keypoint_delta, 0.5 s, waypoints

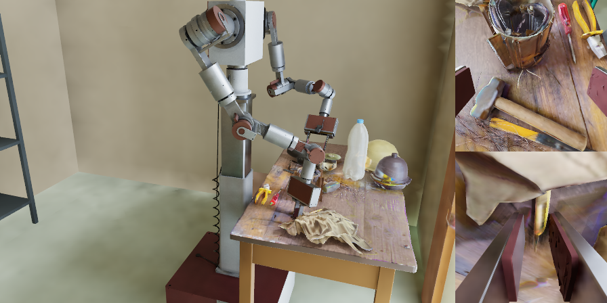R 305 869 1562, -18 98 -11, 51 0 -86, 16. L 439 664 1896, -30 77 -56, -89 -1 46, 84. Base. Camera 884, 0 34 94, 100 0 0

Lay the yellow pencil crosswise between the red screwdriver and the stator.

R501499500507501487493501512 L500500500500500500500500500 B500500500
